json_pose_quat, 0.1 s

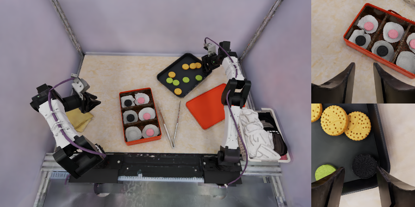R 616 -300 51, 53 33 -78, 51 -86 -2, 52. L 236 313 253, 62 -69 -38, -75 -67 -1, 29. Camera -149 42 932, 48 0 -88, 2 -100 1
{"right": {"position": [0.616, -0.300, 0.051], "rotation": [0.097, -0.911, -0.244, -0.319], "gripper": 0.052}, "left": {"position": [0.236, 0.313, 0.253], "rotation": [0.223, 0.758, -0.342, 0.508], "gripper": 0.029}}

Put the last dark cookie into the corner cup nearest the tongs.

{"right": {"position": [0.617, -0.303, 0.053], "rotation": [0.092, -0.910, -0.243, -0.322], "gripper": 0.051}, "left": {"rotation": [0.224, 0.758, -0.342, 0.509], "gripper": 0.030}}
